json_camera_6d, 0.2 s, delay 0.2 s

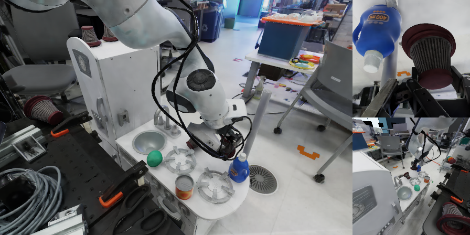R 200 84 687, 41 51 75, -61 -46 65, 50. Camera 595, 3 -81 -59
{"arm": {"position": [0.200, 0.084, 0.687], "rotation": [-0.678, 0.725, -0.121, -0.609, -0.462, 0.646], "gripper": 0.050}}

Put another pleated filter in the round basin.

{"arm": {"position": [0.120, 0.040, 0.667], "rotation": [-0.517, 0.811, -0.273, -0.812, -0.364, 0.456], "gripper": 0.009}}
